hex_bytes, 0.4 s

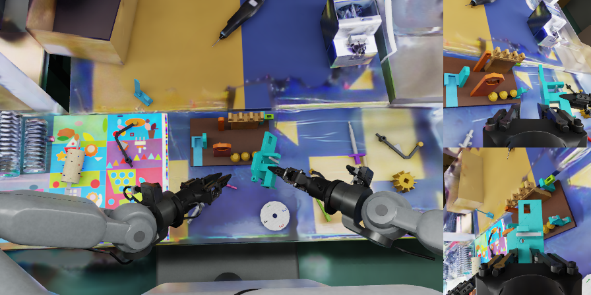R 131 953 202, -66 61 44, 62 77 -14, 20. L 5 939 183, 63 59 51, 76 -60 -25, 30. Camera 1135, 0 96 26, 100 0 0

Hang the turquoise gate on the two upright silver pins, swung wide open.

79977A8F782484D8CFFFF800800800800800800AB2
